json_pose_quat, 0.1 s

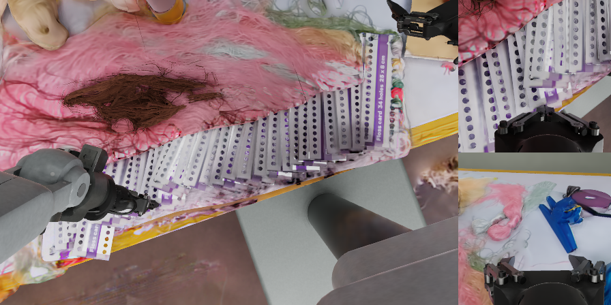R 416 -218 169, 81 10 -58, 13 -99 2, 89. L 202 385 67, -28 -21 -94, -50 -80 33, 0. Camera 211 134 872, 6 8 -100, -33 -94 -9
{"right": {"position": [0.416, -0.218, 0.169], "rotation": [0.023, -0.887, -0.062, -0.457], "gripper": 0.089}, "left": {"position": [0.202, 0.385, 0.067], "rotation": [0.143, 0.943, -0.281, -0.106], "gripper": 0.000}}

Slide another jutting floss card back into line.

{"left": {"position": [0.187, 0.399, 0.076], "rotation": [0.142, 0.943, -0.280, -0.109]}}
